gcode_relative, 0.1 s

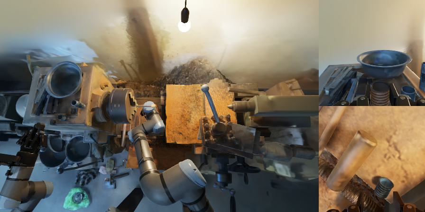R 650 17 -168, -30 2 -95, 63 -75 -21, 46. L 583 476 385, 99 -9 -14, -9 -100 0, 29. Camera 521 -160 1051, 24 11 -97, 3 -99 -11

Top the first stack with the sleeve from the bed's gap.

T1 G91 G1 X0.4 Y-1.0 Z-7.8 A-2.6 B0.2 C-4.1 S46.3
T2 G91 G1 X6.9 Y-9.1 Z-0.1 A0.0 B0.0 C0.0 S0.0
